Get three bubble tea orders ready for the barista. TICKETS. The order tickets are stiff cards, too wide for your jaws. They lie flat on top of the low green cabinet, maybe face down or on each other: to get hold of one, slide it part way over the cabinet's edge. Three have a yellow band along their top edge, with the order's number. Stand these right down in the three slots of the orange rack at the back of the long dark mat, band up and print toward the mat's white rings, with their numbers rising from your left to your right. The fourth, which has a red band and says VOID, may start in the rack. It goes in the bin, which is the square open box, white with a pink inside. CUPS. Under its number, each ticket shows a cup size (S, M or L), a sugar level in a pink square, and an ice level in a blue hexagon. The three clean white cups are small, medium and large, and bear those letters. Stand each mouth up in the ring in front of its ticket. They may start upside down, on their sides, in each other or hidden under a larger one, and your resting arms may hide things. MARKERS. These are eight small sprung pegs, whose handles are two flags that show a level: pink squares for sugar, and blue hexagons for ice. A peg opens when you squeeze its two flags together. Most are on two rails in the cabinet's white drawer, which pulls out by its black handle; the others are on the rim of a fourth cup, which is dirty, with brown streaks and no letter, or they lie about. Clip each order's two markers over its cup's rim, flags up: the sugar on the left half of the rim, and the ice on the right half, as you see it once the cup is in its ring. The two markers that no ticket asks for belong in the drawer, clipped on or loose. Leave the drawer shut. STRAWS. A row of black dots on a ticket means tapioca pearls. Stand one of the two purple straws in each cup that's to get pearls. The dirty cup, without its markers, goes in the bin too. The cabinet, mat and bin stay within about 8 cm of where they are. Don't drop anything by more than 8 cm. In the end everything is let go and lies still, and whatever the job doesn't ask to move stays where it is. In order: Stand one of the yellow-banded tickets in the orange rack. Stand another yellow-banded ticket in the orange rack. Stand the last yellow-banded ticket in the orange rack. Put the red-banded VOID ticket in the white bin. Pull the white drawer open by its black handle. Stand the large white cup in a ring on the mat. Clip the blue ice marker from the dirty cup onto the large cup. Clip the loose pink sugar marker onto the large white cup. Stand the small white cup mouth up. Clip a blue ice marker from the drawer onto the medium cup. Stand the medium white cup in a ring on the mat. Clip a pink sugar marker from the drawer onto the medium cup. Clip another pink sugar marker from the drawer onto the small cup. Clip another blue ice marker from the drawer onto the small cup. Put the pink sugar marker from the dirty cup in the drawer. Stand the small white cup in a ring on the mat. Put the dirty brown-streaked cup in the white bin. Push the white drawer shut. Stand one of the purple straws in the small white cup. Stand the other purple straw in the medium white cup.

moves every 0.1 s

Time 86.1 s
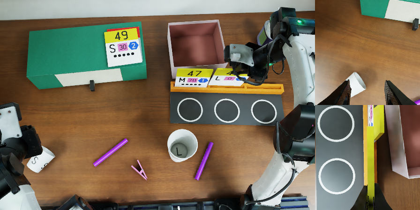C569 R562684350455589506503495600005 L417665297480576562595500531034

R510504502
R509502501
R508502501
R508502501
R508502501
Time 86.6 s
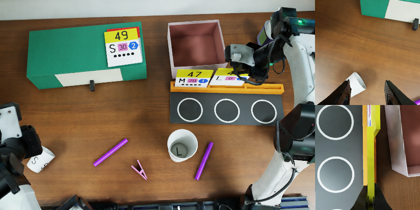C569 R563685350456590507503494600005 L417665297480576562595500531034

R507502501
R504501500
hold
hold
hold
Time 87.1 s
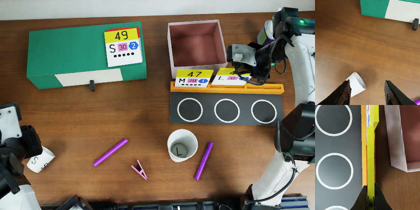C569 R564685350457590507504494600005 L417665297480576562595500531034

hold
R500501500
R501502500
R501503500499499500495
R501504500
R500505500
R500504500
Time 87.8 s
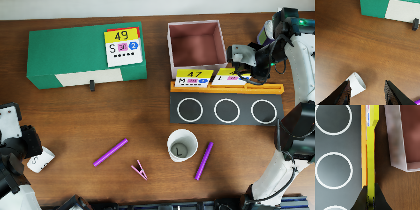C569 R565686350457590507503494600005 L417665297480576562595500531034

R500504500
R500504500498500500495
R500506500
R500508500497500501495
R500508500497500501495
R500508500497500501495
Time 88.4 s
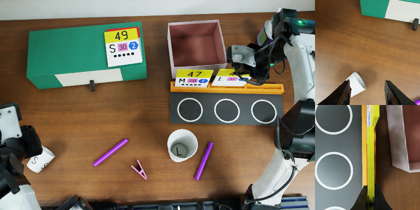C569 R565687351457590506503495600005 L417665297480576562595500531034

R500509501496500501495
R500512502495500501495
R500514504495500500495
R499517503495500500495
R499517503495500500495
